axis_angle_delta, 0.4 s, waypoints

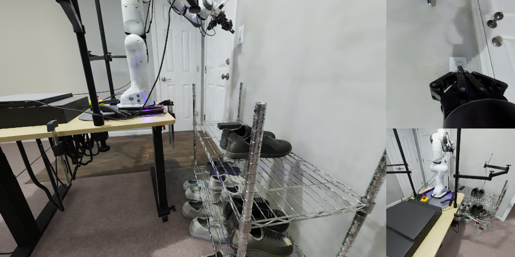R 734 105 550, 80 -9 -59, 10 99 -2, 0. Camera -47 -1039 217, 34 88 -33, 93 -36 -1

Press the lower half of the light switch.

position: 0.3 1.2 0.3; rotation: 0.64 -0.56 0.53 2.2
